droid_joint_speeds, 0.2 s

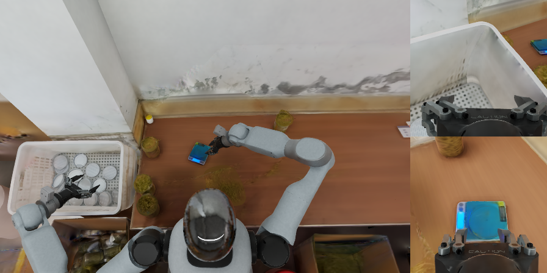R joints -123 -60 78 95 97 -27 -17, 528 16 101, 20 49 -85, 92 -39 -1, 54. L joints 116 -39 -108 -94 -35 25 76, 305 569 197, 73 -38 -58, -49 -87 -4, 101. Camera -104 -5 1273, 52 3 -85, 2 -100 -2

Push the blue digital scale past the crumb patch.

[-0.15, -0.48, 0.10, -0.39, 0.15, -0.19, 0.00, 0.48, 0.00, 0.00, 0.00, 0.00, 0.00, 0.00, 0.00, 0.00]
